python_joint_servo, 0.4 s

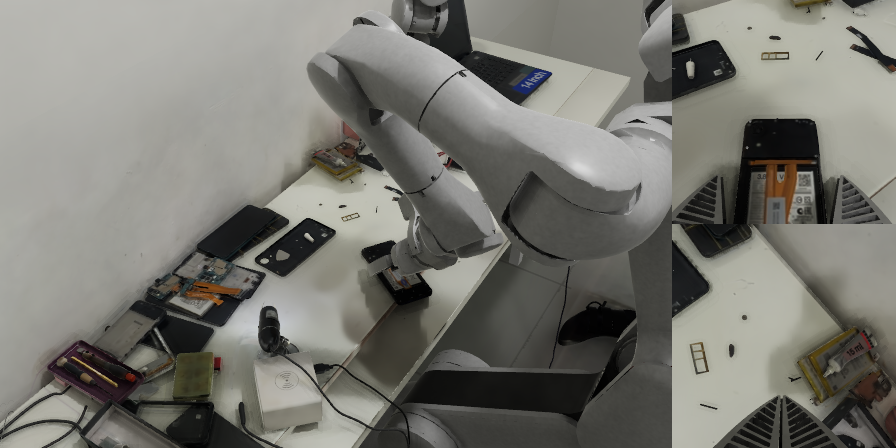R joints 50 -49 -136 -104 98 -53 -10, 566 -278 114, 32 -4 -95, 68 -69 26, 0. L joints -36 -10 152 -132 -136 -49 46, 385 -101 23, 54 -35 -77, -55 -83 0, 88. Camera -79 780 926, 43 -64 -63, -83 -55 -1
right.servo_j([0.864, -0.856, -2.374, -1.820, 1.705, -0.919, -0.166])
right.gripper.move(0.000)
left.servo_j([-0.634, -0.168, 2.647, -2.300, -2.377, -0.857, 0.811])
left.gripper.move(0.088)

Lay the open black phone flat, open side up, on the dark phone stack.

left.servo_j([-0.623, -0.174, 2.654, -2.292, -2.372, -0.864, 0.810])
left.gripper.move(0.087)
